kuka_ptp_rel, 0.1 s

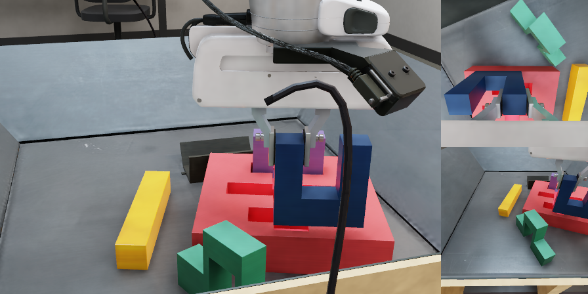R joints -20 32 0 -98 1 131 -45, 639 -222 150, 2 1 -100, -94 33 -1, 30. Camera 430 -727 390, 23 89 -39, 97 -25 0

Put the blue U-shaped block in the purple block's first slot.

PTP_REL {A1 0.43, A2 -0.16, A3 -0.10, A4 -0.34, A5 -0.06, A6 0.18, A7 0.38}
GRIP(0.0)
